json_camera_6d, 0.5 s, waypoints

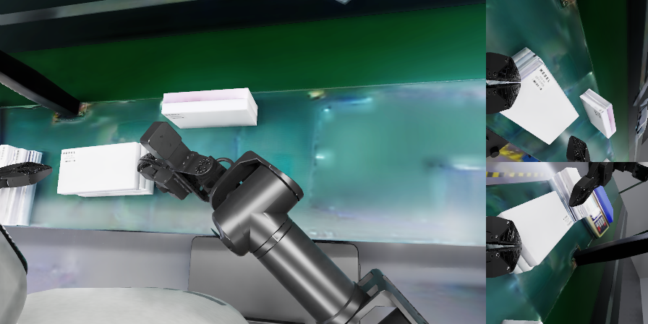R -214 0 747, -70 -15 70, 52 -77 35, 0. L -452 19 801, 84 -18 51, 52 49 -70, 0. Camera 771, -23 -24 -94
{"right": {"position": [-0.214, 0.000, 0.747], "rotation": [-0.486, -0.613, -0.623, 0.524, -0.775, 0.354], "gripper": 0.000}, "left": {"position": [-0.452, 0.019, 0.801], "rotation": [0.122, -0.855, -0.504, 0.522, 0.487, -0.700], "gripper": 0.000}}

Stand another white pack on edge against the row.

{"right": {"position": [-0.218, 0.000, 0.750], "rotation": [-0.459, -0.640, -0.616, 0.542, -0.751, 0.377], "gripper": 0.000}, "left": {"position": [-0.455, 0.021, 0.804], "rotation": [0.096, -0.873, -0.477, 0.525, 0.452, -0.721], "gripper": 0.000}}
